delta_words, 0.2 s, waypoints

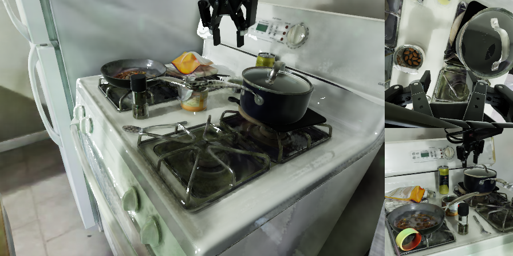R 94 130 598, 21 98 4, 76 -14 -64, 62. Camera 342, 3 53 85, 100 -5 0

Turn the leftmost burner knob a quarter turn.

R left 72 down 9 away 13 tipnear 4 cw 6 tipright 7 close 1
